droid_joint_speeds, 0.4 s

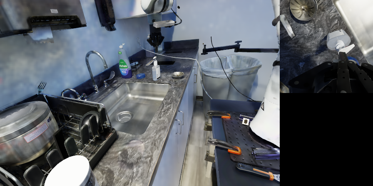R joints -24 22 -15 -91 7 115 0, 543 -404 218, 4 -1 -100, 66 75 2, 0. Camera 294 536 402, 36 -81 -46, -93 -34 -14

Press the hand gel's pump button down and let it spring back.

[0.00, 0.06, 0.01, 0.10, 0.01, -0.07, 0.02, 1.00]
